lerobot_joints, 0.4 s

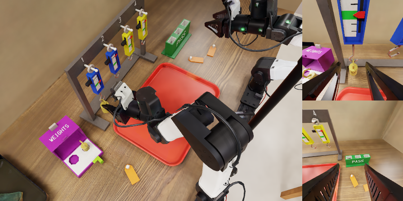R joints -6 30 28 -19 1 0, 263 -278 245, 93 -11 -35, -12 -99 1, 57. L joints -21 102 32 54 -22 -6, 433 152 139, 97 3 -24, 3 -100 1, 55. Camera 110 415 794, 26 -44 -86, -86 -51 0
{"right_j1.pos": -5.8, "right_j2.pos": 29.5, "right_j3.pos": 28.1, "right_j4.pos": -19.1, "right_j5.pos": 1.3, "right_j6.pos": 0.1, "right_grip.pos": 61, "left_j1.pos": -20.8, "left_j2.pos": 101.6, "left_j3.pos": 32.2, "left_j4.pos": 54.0, "left_j5.pos": -22.0, "left_j6.pos": -5.6, "left_grip.pos": 59}

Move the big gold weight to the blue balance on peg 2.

{"right_j1.pos": -5.8, "right_j2.pos": 29.5, "right_j3.pos": 28.1, "right_j4.pos": -19.1, "right_j5.pos": 1.3, "right_j6.pos": 0.1, "right_grip.pos": 62, "left_j1.pos": -18.5, "left_j2.pos": 121.0, "left_j3.pos": 34.4, "left_j4.pos": 68.6, "left_j5.pos": -20.3, "left_j6.pos": -5.0, "left_grip.pos": 60}
